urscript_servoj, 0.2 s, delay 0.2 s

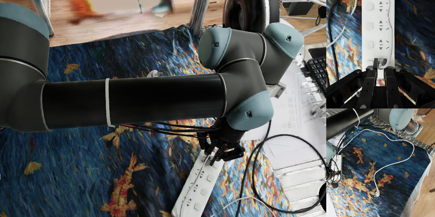R joints -7 -40 42 -77 -110 128, 725 -91 51, -26 -29 -92, -75 66 0, 13. Camera 484 -273 809, 18 42 -89, 97 -24 8
servoj([-0.1260, -0.6899, 0.7279, -1.3409, -1.9223, 2.2335])
rq_move(217)

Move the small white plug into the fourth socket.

servoj([-0.1260, -0.6889, 0.7257, -1.3391, -1.9223, 2.2335])
rq_move(148)
